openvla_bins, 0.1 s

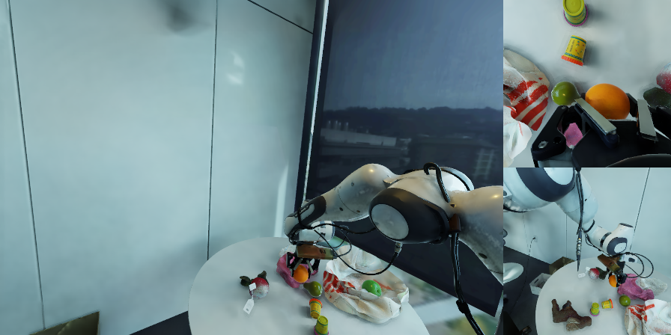R 214 476 891, -11 98 17, -99 -10 -2, 70. Camera 702, 8 -99 -15

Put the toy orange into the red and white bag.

128 128 128 128 128 128 86
